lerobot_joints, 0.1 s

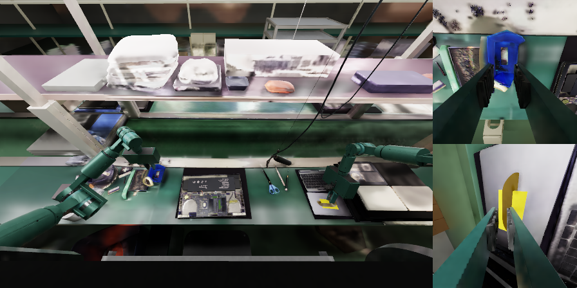R joints -46 30 4 -56 99 74 -82, 314 -608 54, -47 2 -88, 88 -3 -47, 12. L joints 51 73 -61 -80 -31 105 -41, 478 380 116, 5 1 -100, 1 -100 -1, 26. Torso joints 14. Base. Camera 60 1 821, 64 0 -77, 0 -100 0
{"right_j1.pos": -45.9, "right_j2.pos": 29.8, "right_j3.pos": 3.5, "right_j4.pos": -56.1, "right_j5.pos": 99.0, "right_j6.pos": 74.3, "right_j7.pos": -81.9, "right_grip.pos": 15, "left_j1.pos": 51.2, "left_j2.pos": 72.8, "left_j3.pos": -60.9, "left_j4.pos": -79.7, "left_j5.pos": -30.7, "left_j6.pos": 104.7, "left_j7.pos": -40.5, "left_grip.pos": 32, "t1.pos": 13.6, "forward.pos": 0.0, "left.pos": 0.0, "turn_left.pos": 0.0}

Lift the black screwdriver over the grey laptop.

{"right_j1.pos": -42.5, "right_j2.pos": 28.6, "right_j3.pos": 2.9, "right_j4.pos": -60.6, "right_j5.pos": 96.4, "right_j6.pos": 75.4, "right_j7.pos": -79.4, "right_grip.pos": 15, "left_j1.pos": 51.2, "left_j2.pos": 72.8, "left_j3.pos": -60.9, "left_j4.pos": -79.7, "left_j5.pos": -30.7, "left_j6.pos": 104.7, "left_j7.pos": -40.5, "left_grip.pos": 32, "t1.pos": 13.6, "forward.pos": 0.0, "left.pos": -0.1, "turn_left.pos": 0.0}
